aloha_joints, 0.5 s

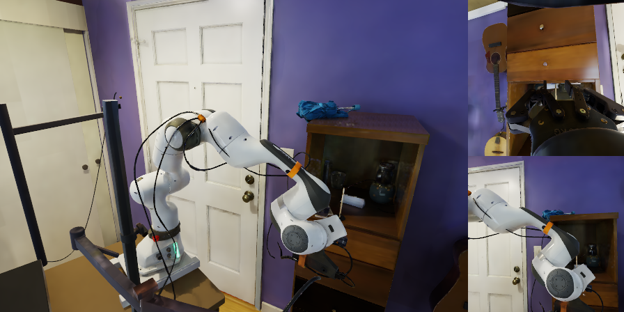R joints -81 24 11 -110 73 117 -128, 398 -538 -375, 88 16 -44, -17 99 1, 48. Camera -383 -922 184, 61 73 -31, 77 -64 0
[-1.406, 0.427, 0.185, -1.922, 1.278, 2.048, -2.226, 0.55]

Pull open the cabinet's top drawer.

[-1.366, 0.688, 0.195, -1.677, 1.230, 2.025, -2.247, 0.50]
